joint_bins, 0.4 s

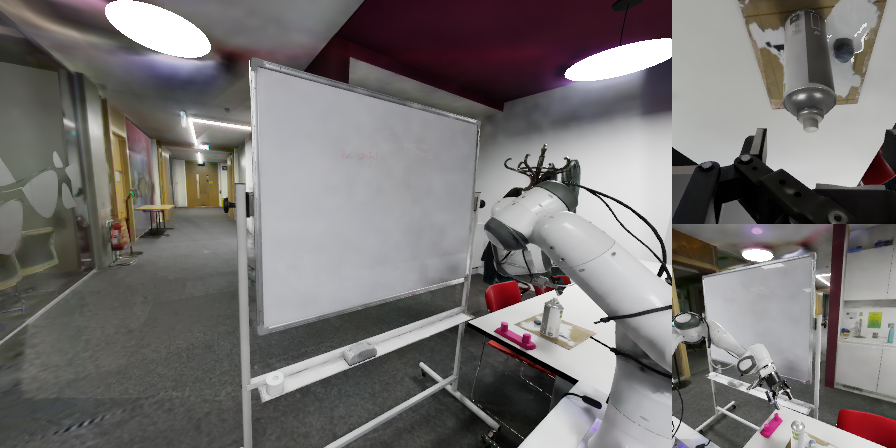R joints 27 46 -75 -130 33 160 35, 350 -517 229, -11 -60 -79, 98 -18 0, 88. Camera -43 806 639, 86 -49 -14, -49 -87 4

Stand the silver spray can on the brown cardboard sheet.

128 129 128 128 129 128 128 254
